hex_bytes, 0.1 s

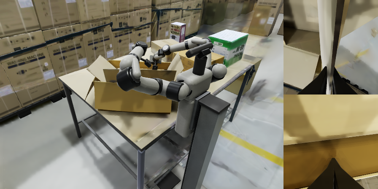R 106 693 1485, -13 81 56, -99 -17 1, 0. L -73 532 1051, -31 93 17, -2 18 -98, 7. Camera 910, 0 56 83, 100 0 0

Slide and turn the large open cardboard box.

7B98488417C27DF7FDFFF87D7E97DE7D37F6790FFF
